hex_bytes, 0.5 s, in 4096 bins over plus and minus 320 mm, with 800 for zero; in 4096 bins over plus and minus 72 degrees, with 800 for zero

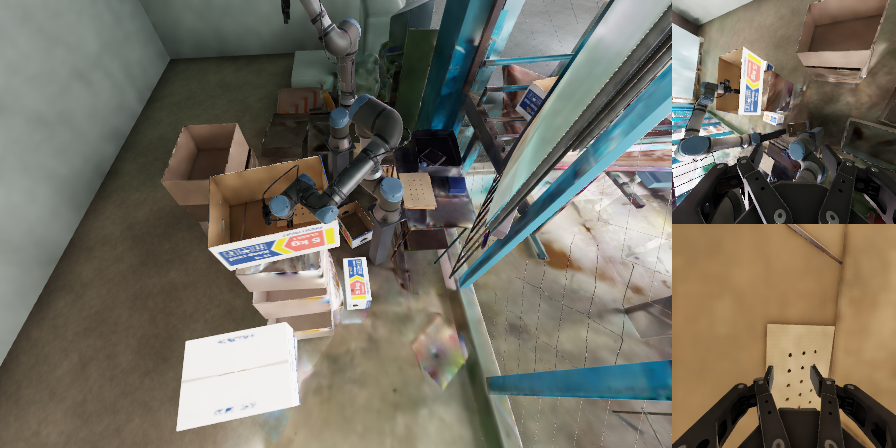R -262 1072 714, -10 88 46, -21 -47 86, 58. L -258 603 1516, -1 85 -53, -26 51 82, 88. Camera 1300, -3 85 52, 100 4 0

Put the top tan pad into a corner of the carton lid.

760A6D6AE93A6B3947000800800800800800800000
